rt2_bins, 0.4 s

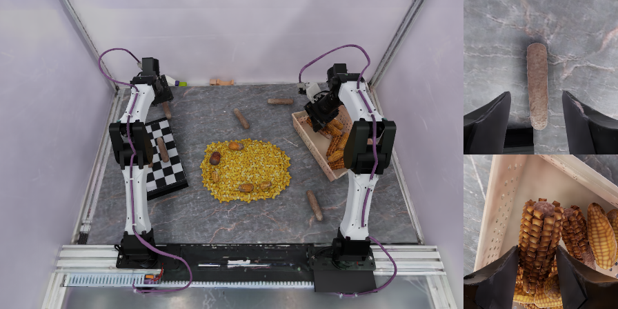R 465 -284 80, 18 29 -94, 70 -71 -8, 39. L 614 331 60, 58 14 -80, 34 -94 8, 51. Camera -153 0 959, 49 4 -87, 1 -100 -4

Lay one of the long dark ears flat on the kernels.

0 119 154 159 126 125 106 198 128 128 128 128 128 128 99
